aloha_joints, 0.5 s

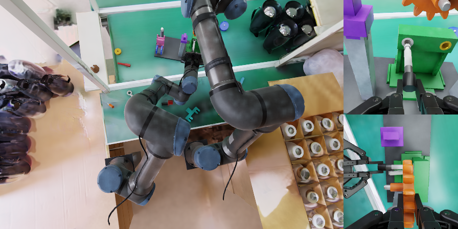R joints -88 -114 -70 -87 90 -70, 664 -349 262, 0 0 -100, 95 -32 -1, 15. L joints -126 -134 -99 22 102 -16, 602 -307 106, 80 -33 -51, -31 -94 11, 19. Camera 140 -14 994, 13 -11 -99, -18 -98 8
[-2.204, -2.341, -1.720, 0.377, 1.789, -0.279, 0.21, -1.537, -1.985, -1.223, -1.512, 1.579, -1.227, 0.17]

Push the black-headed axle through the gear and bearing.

[-2.205, -2.338, -1.717, 0.378, 1.789, -0.279, 0.00, -1.537, -1.985, -1.223, -1.512, 1.579, -1.227, 0.00]
